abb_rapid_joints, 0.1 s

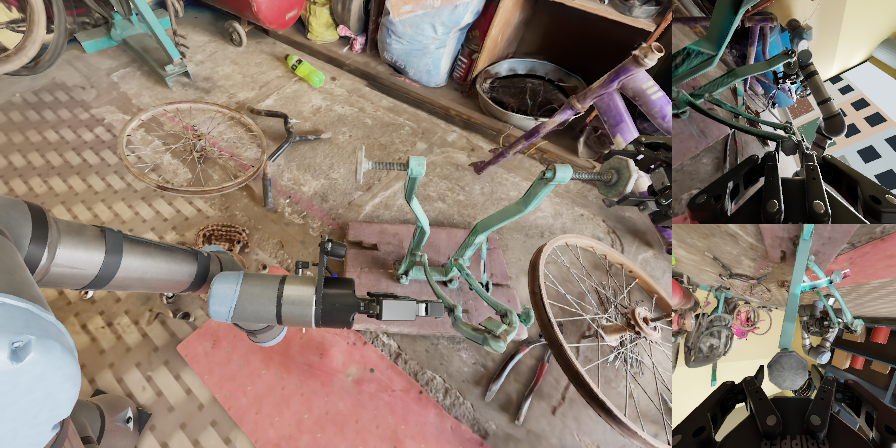R joints -86 -129 -50 -183 169 -13, 593 -282 406, -26 97 1, -95 -25 -19, 76. L joints -114 -115 -128 63 39 -64, 348 -74 303, 27 -96 0, -42 -12 90, 30. Camera 152 4 751, 54 19 -82, 33 -94 -1
T_ROB_R: MoveAbsJ [-86.3,-128.9,-50.3,-183.0,168.6,-13.2], vmax, fine, tool0;
T_ROB_R: g_MoveTo 76.0;
T_ROB_L: MoveAbsJ [-113.7,-115.1,-128.0,62.6,39.1,-64.3], vmax, fine, tool0;
T_ROB_L: g_MoveTo 30.2;

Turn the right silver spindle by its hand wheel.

T_ROB_L: MoveAbsJ [-113.7,-115.0,-127.8,62.0,38.6,-101.3], vmax, fine, tool0;
T_ROB_L: g_MoveTo 10.1;
